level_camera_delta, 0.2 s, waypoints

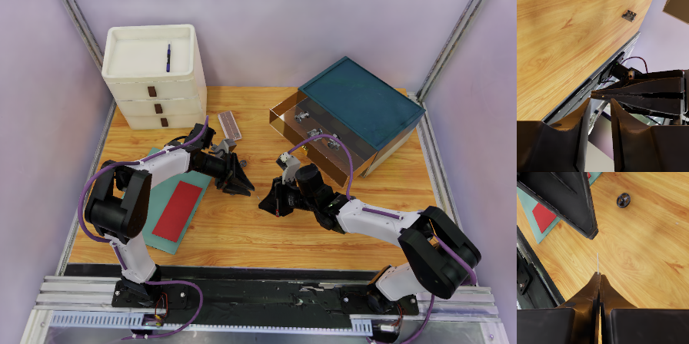R 5 858 398, -78 48 39, 62 56 55, 0. L -36 846 442, 85 53 -6, 53 -82 21, 19. Camera 957, -1 86 51, 100 1 0

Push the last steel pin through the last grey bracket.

R495501498517474506499 L496497484485519495501
